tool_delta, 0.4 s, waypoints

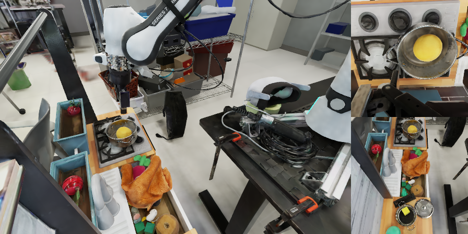R -214 397 566, -15 99 -4, 41 2 -91, 89. Camera 589, 0 62 79, 100 0 0

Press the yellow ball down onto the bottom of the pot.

R510508494497502501499
